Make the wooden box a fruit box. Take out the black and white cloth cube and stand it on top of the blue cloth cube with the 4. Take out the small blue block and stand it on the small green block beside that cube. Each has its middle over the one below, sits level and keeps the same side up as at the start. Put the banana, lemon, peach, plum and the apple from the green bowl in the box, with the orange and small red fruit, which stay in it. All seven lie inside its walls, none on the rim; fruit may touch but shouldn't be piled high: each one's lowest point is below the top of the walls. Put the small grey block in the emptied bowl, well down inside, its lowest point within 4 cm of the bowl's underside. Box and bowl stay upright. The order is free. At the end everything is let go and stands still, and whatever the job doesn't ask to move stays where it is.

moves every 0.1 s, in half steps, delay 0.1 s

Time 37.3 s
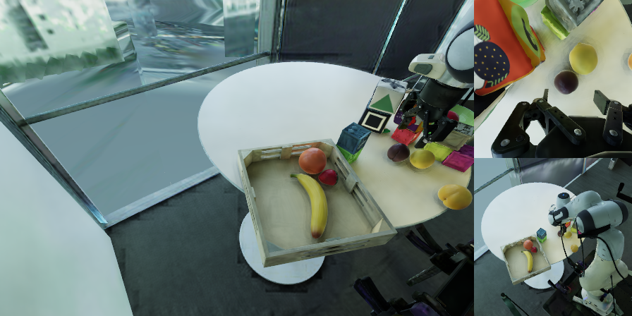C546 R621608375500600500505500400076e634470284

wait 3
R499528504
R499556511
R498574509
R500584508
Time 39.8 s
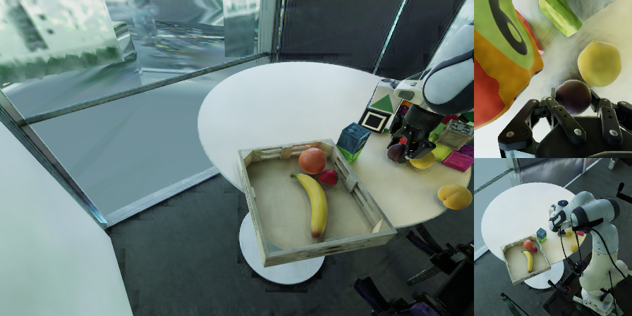C546 R621625375499600500506500400055e633477296

R503498495
R503498495
R503498495
hold
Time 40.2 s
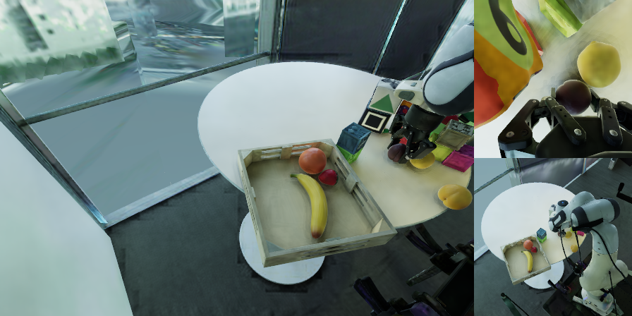C546 R621625375500600500507500400055e633477296

hold
hold
hold
hold
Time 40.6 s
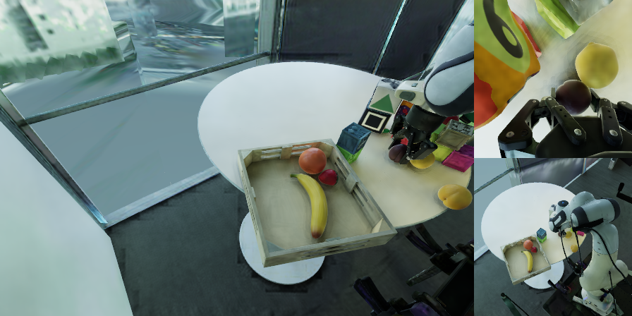C546 R622625374500600500506500400055e633476295

hold
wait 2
R499474496
R500450492
R488404485
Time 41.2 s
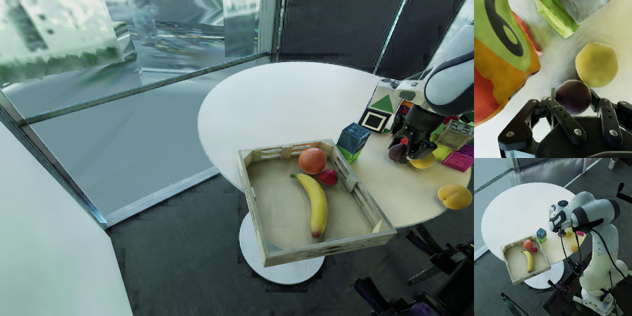C546 R622624374500600500506500400055e633476294

R476366477
R444346467
R417342457
R381368446
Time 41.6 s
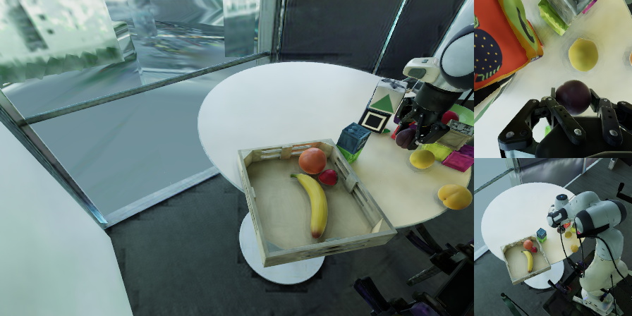C546 R618607373501600500505500400055e633469283

R359398439
R342438437
R334468439
R330492442
